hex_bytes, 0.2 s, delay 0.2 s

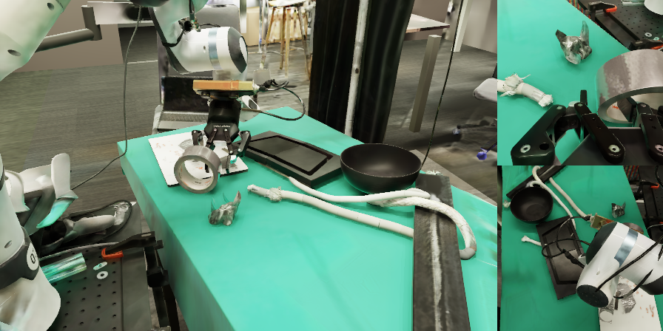R -71 449 764, -7 54 -84, -99 4 11, 40. Camera 493, 0 50 86, 100 0 0

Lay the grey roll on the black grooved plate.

8097FA803810805802FF4
